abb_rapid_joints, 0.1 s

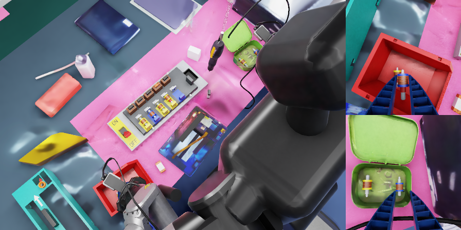R joints -41 -86 98 -126 1 61 12, 250 -429 74, 46 -32 -83, -10 -95 30, 27. L joints -25 84 -81 -132 -4 62 -22, 255 344 78, 50 15 -85, 28 -96 0, 22. Camera 62 298 1150, 23 -24 -94, -73 -69 0
T_ROB_R: MoveAbsJ [-41.1,-86.1,98.1,-125.6,1.2,61.4,11.7], vmax, fine, tool0;
T_ROB_R: g_MoveTo 26.9;
T_ROB_L: MoveAbsJ [-25.0,83.7,-80.9,-131.9,-4.1,61.9,-21.7], vmax, fine, tool0;
T_ROB_L: g_MoveTo 21.7;

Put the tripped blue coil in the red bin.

T_ROB_R: g_MoveTo 27.1;
T_ROB_L: MoveAbsJ [-25.3,85.5,-80.7,-134.7,-3.5,62.8,-21.6], vmax, fine, tool0;
T_ROB_L: g_MoveTo 35.6;
